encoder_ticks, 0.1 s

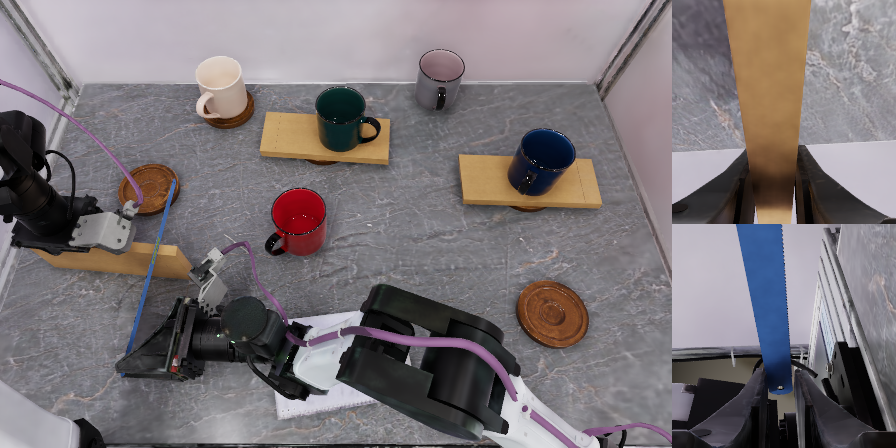R joints 67 137 71 64 -19 87, 142 274 91, 7 100 -5, 2 -5 -100, 13. L joints 15 103 76 -63 0 110, 322 425 84, 2 2 -100, -99 10 -1, 16. Camera 1 -5 718, 49 0 -87, 0 -100 -1
2814,3611,2853,2774,1837,3036,13,2219,3219,2918,1328,2050,3301,16

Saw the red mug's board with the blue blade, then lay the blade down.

2726,3622,2927,2722,1757,3062,0,2219,3223,2905,1334,2040,3295,0
